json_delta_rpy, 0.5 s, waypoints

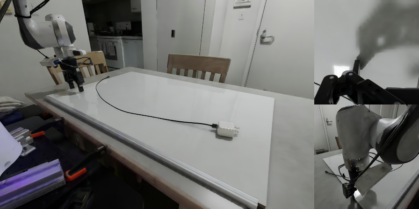R 390 367 5, 0 -11 -99, -2 99 -11, 88. Camera 37 -432 297, 71 55 -44, 61 -80 -1

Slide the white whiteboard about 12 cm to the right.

{"arm": {"position": {"x": -0.1, "y": -80.6, "z": 5.8}, "rotation": {"roll": -1.8, "pitch": 0.2, "yaw": 1.1}}}
